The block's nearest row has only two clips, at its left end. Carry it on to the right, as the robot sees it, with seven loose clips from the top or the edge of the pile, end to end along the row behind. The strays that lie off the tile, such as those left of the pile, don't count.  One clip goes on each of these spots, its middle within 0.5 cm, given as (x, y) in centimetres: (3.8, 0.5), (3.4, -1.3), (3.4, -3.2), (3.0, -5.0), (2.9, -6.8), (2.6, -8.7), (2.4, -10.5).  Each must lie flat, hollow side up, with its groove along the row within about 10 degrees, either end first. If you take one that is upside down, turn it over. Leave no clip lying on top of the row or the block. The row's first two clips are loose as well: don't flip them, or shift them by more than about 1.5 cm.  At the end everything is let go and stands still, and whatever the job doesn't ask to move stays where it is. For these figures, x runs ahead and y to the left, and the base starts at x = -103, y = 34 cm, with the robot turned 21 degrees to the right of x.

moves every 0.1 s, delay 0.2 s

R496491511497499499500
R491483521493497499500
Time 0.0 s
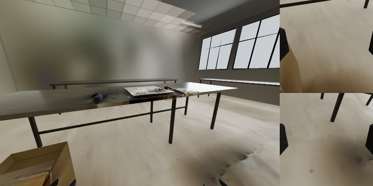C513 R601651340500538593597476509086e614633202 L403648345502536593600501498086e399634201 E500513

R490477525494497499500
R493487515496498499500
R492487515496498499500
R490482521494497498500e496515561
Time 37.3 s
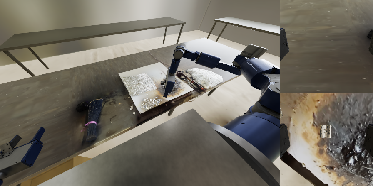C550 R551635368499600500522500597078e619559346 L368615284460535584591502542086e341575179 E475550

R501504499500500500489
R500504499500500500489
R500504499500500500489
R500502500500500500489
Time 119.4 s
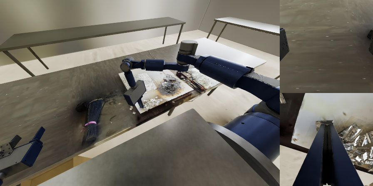C550 R504639337528594481554501584000e552556348 L368615284460535584591502542086e341575179 E475550

R496499506
R496499505
R497499504
R497499504
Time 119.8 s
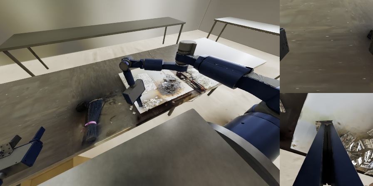C550 R503639339528594481554500584000e550556347 L368615284460535584591502542086e341575179 E475550

R497500504
R497500503
R499500502
hold
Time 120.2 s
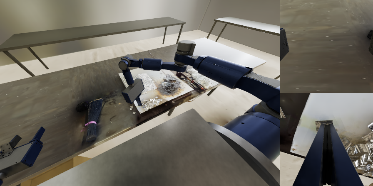C550 R501639341528594481554500584000e549556347 L368615284460535584591502542086e341575179 E475550

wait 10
R500496500
R500493500
R500489500503500505540
R499486500506500510540
R498486502508500512540
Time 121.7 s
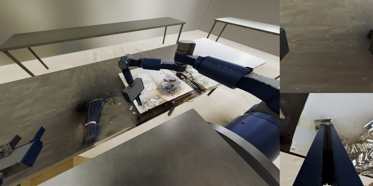C550 R501637341526595484554500584020e552554348 L368615284460535584590502543086e341575179 E475550

R497487502509500513540
R497494501508499512530
R497501502506499510511
R497502501505500508500
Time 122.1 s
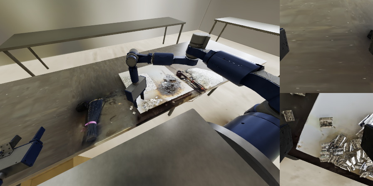C550 R500633342509599494554500584080e562550352 L368615284460535584591502542086e341575179 E475550

R498503500502500504500
R500504500
R500504500
R500503500
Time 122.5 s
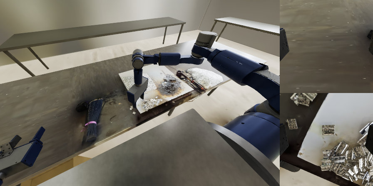C550 R498634342499600500553501585085e568550353 L368615284460535584591502542086e341575179 E475550

hold
hold
hold
hold
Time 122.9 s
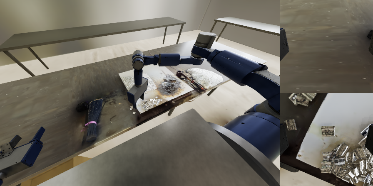C550 R498634342499600500553501585085e568551353 L368615284460535584591502542086e341575179 E475550

R501501500501500500495
R501504500501500500495
R500504500500500500489
R500504501500499500489
R500504501500499500489
R501504500500500500489
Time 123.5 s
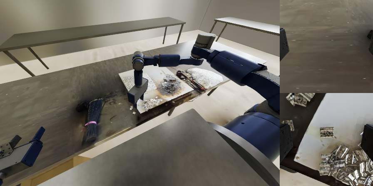C550 R499636342499600500553500585072e568551353 L368615284460535584591502542086e341575179 E475550

R501504500500499500489
R500505500500499500489
R500503500500500500489
R500503500500500500489
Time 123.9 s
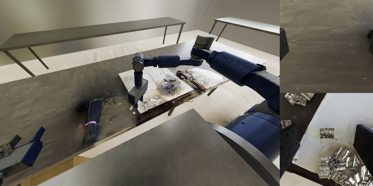C550 R499638342499600500552501586055e568552353 L368615284460535584591502542086e341575179 E475550

R500504500500499500489
R500503500500499500489
R500503500500500500489
R500503500501500500489
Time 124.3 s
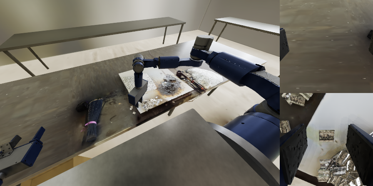C550 R499639342499600500551501586038e569553353 L368615284460535584591502542086e341575179 E475550

R500502500501500500494
hold
R501502500
R500502500
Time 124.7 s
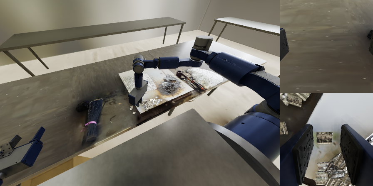C550 R499640343499600500551500586028e569554353 L368615284460535584591502542086e341575179 E475550

R500501500
R500502500
R500502500
R500500500
hold
R500499500
R501499501
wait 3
R500500499500500500495
R500500500500500500495
R500500500500500500489
